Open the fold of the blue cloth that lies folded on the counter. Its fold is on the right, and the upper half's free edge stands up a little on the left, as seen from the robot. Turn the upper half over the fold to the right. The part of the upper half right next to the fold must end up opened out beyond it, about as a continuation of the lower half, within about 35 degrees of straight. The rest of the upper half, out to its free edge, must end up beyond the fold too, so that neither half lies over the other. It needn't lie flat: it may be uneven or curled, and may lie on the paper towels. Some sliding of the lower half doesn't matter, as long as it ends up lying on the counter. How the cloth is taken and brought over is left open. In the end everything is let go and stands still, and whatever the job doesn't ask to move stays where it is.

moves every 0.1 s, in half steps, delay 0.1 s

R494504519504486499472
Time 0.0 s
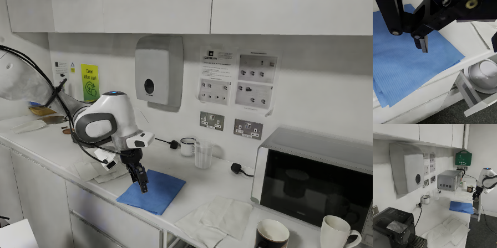C518 R465621430521598506448506585088e352515379

R489508538508472497472
R483510555510460497475
R480514561514454496485
R478514561514450496494
R480514559514450496500
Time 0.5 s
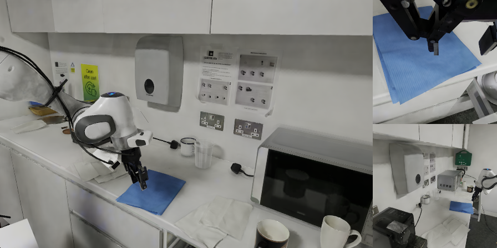C518 R462622438520597513433504574060e352515379

R487510540510464497500
R489510538510468497500
R491508536510468497500
R491508536510468497500
R494508527508478497500
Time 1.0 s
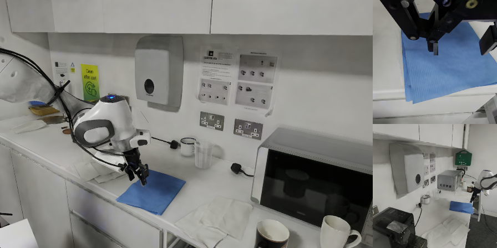C518 R459624446517596523418501557060e354515378

R495506523508480497500
R497506521508482497500
R497504521508482497500
R497504521508482497500
R495504523506482497500
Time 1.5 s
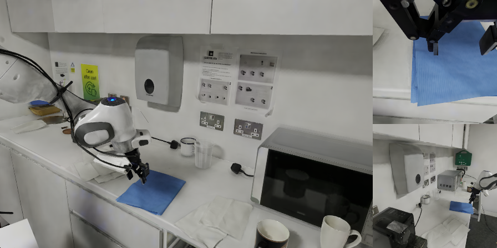C518 R458625450514595527412500547060e356515378

R497504523506482497500
R498504518506488497500
R504502512506492497500
R505500507504496497500
R507500505
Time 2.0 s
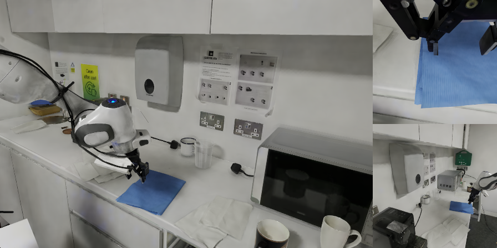C518 R457626453512595530408499540060e357515378

R505498505
R505498505
R504500503
hold
hold
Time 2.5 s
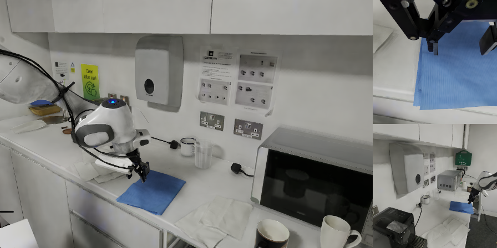C518 R457626453513594531408500539060e357515378

hold
hold
hold
R485510524500498500472
R470520546500498500472
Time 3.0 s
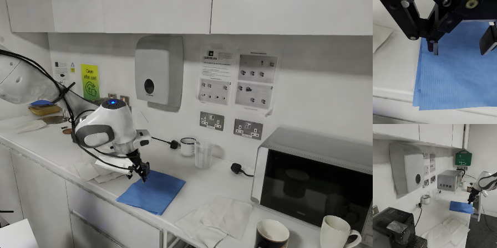C518 R457626454513594531408500539059e358515379

R460528560500498500475
R460546564500500500484
R467554557498502500493
R476556546
R483550537
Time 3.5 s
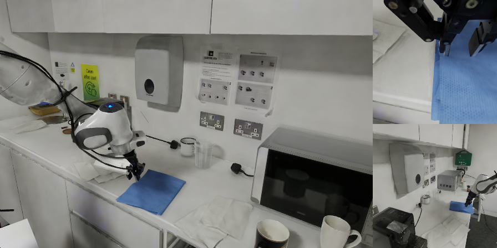C518 R452632464513594533406500535032e360515383

R489534526
R494528519
R498522516
R498520514
R498520514
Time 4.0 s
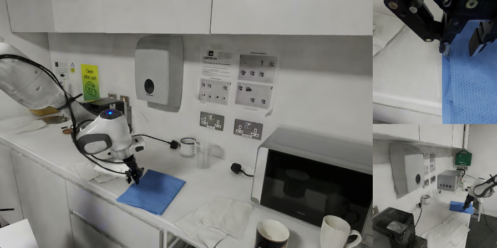C518 R450638468513594532407500537032e364516389

R500518514
R502518514
R502518514
R502516514
R502510512
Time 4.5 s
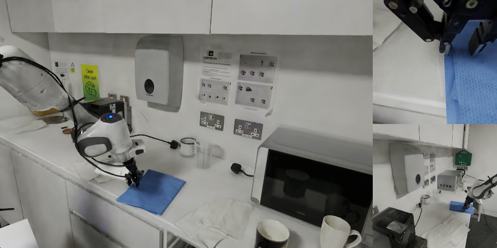C518 R450642469513594531407500538032e365516392

R501506510
R501500508
R499498508
R499498508
R499498508
R499500506
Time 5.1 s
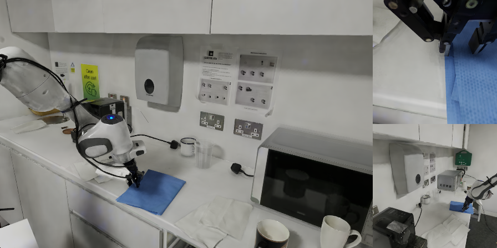C518 R450643470513594531407500538032e366517394

hold
hold
R504500497
R503500496
R501500496
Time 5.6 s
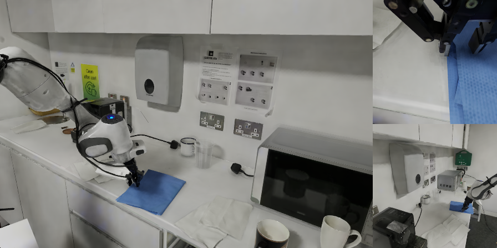C518 R450643471513594531407500537032e366517394

hold
hold
hold
hold
R498500498500500500468
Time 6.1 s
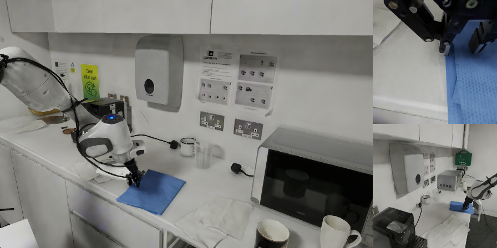C518 R450643470513594531407500538032e366517394

R498500498500500500468
R498500498500500500471
R498500498500500500480
R498500498500500500489
R498500498500500500492
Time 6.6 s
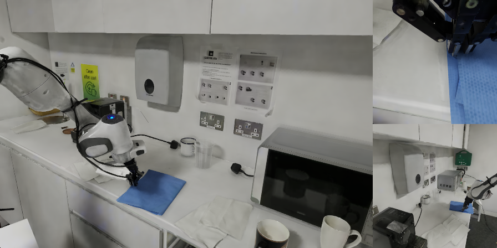C518 R450643470513594531407500538009e366517394

R498500498500500500492
R498500498500500500492
R507458495503500504492
R515416492503500506492
R532382486506500511492
R545360478506500517492
R562360467509502525492
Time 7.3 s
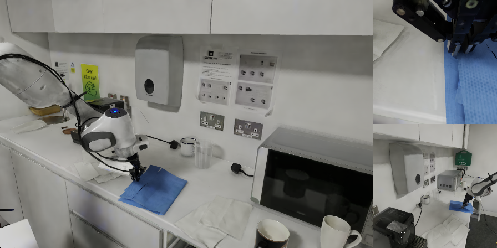C518 R453634470511594533407497537009e365516391

R574370462510500529492
R587390458510498533492
R596406461511498537492
R600434466511498535492
R605458474508496531492
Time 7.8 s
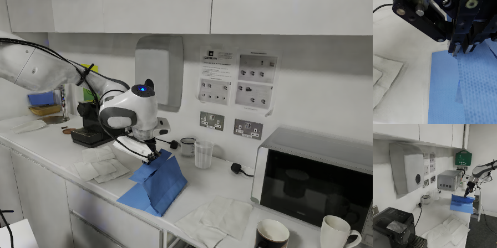C518 R468609461492590543411475537009e368517388

R600476480506496527492
R601490482506496527492
R602498480506496527492
R600500478505494525492
R601510474503494524492
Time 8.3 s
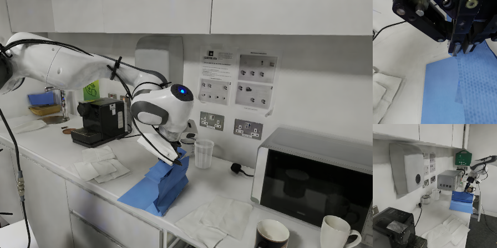C518 R482605455479585549416459535009e382522397

R603518474503494522492
R597524475503494522492
R596536475502494518492
R592546478500494516492
R584550481500494514492
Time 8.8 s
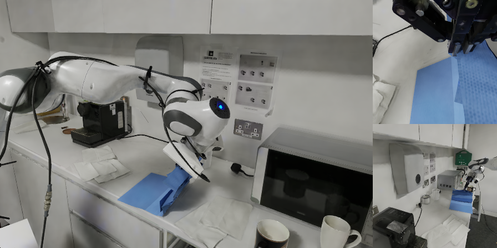C518 R499608449469579553422447533009e402534403

R576560484500494512492
R571568484497494508492
R563572487497494506492
R551574491497494504492
R542576494499494504492
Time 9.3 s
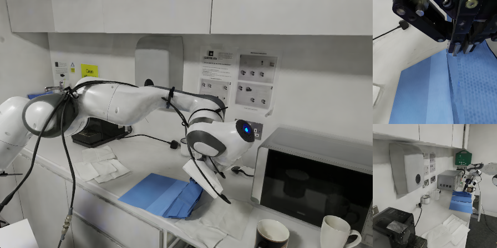C518 R512620444465577554424443532009e418549402

R528562498498494502492
R518550502498494502492
R514528502498494502540
R513512504498496502540
R522500499496496497540
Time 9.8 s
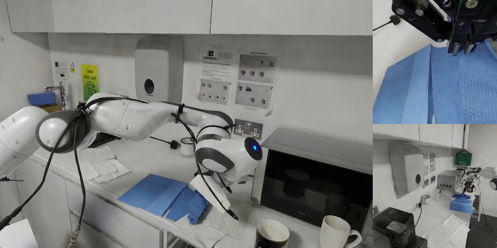C518 R517631443464577553424443531015e424558401

R531496492493496493540
R544482482489498481540
R555470472484498474540
R551442461479498464540
R540416454477498461535
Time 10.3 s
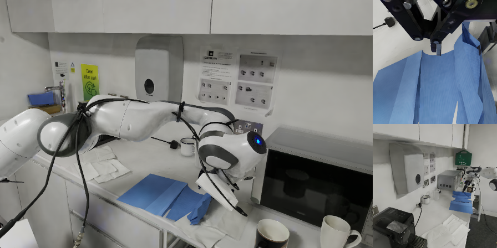C518 R525627440472581552419451533057e424559400

R516384451474498457527
R491364451474498457518
R473400465482498470510
R465444480488498485500
R468488490493498495500
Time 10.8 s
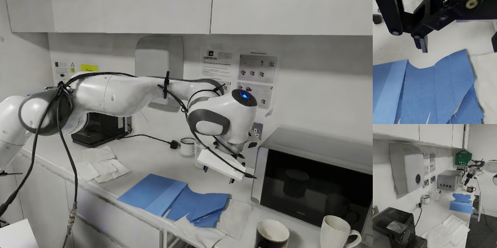C518 R531606432494591542410477537088e416547401

R479516491494498499500
R485522494494500499500
R487516496494500499500
R488504500
R490494501
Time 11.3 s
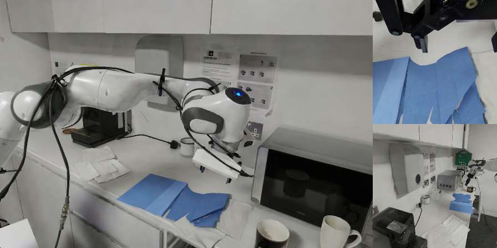C518 R528608431495591540410479537088e412542402

R494490499
R497492496
R501498496
R504502497
R504504501
